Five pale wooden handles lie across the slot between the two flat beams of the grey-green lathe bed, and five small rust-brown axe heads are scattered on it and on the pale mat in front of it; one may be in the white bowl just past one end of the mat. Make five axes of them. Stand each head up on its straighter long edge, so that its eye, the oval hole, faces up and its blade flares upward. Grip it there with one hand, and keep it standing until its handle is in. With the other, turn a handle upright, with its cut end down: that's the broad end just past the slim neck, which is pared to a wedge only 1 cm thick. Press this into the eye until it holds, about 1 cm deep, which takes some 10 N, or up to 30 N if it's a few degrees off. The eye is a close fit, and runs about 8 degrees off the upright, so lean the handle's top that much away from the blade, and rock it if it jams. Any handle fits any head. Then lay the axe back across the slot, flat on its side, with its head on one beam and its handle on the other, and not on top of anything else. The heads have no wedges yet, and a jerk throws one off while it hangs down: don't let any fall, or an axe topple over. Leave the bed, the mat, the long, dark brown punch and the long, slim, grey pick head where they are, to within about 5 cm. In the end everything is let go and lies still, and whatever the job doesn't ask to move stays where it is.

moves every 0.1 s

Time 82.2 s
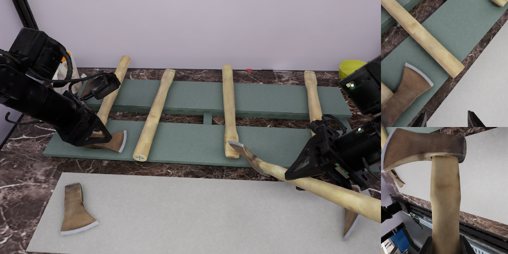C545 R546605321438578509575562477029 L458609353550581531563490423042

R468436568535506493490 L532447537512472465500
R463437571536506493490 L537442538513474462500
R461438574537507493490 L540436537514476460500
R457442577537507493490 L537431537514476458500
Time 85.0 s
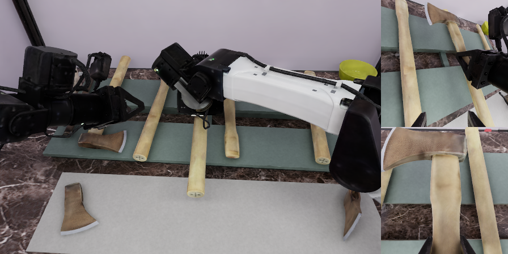C545 R510616388506568573600498494029 L474600364563549560575444466042

R501506498 L499506499
R502517496496500498490 L498506499
R502519496496499498490 L499506499
R502519496496499497490 L499506499
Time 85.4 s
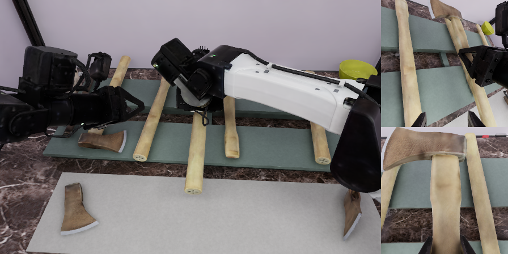C545 R510616388507567574600498493029 L474600364563549560575444466042

R502518496496499498490 L499506499
R500509498 L499506499
R498506499 L499505499
R498505499 L499505499
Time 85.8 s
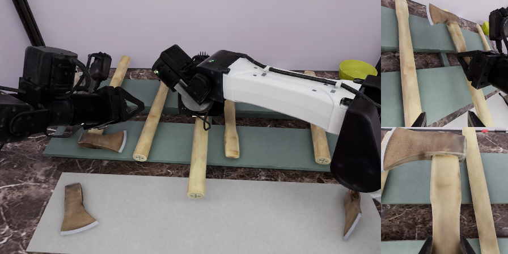C545 R511618387508568573600496493029 L474601364563549560576444466042

R497504499 L499505499
R497503499 L499504499
R498501500 L499504498
R498500500 L499503499
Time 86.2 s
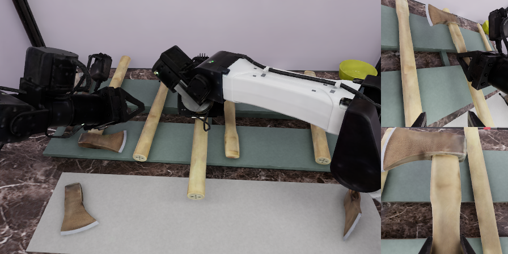C545 R511619387507569572600496494029 L474601364563550559576444467042

L499503499
hold
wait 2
R499508507499500500490 L508495497498500493500
R498517512498499501490 L516490495497500486500
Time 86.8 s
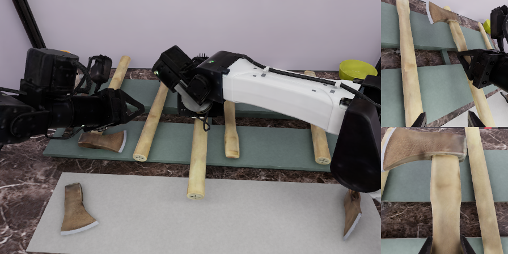C545 R510619387506569572600497494029 L475602363563550559575442468042

R498526518 L528486489494502477500
R498539521497499501490 L538480485493504470500
R504555516494499497490 L544476480491505466500
R508566508491499494490 L547473477490507463500
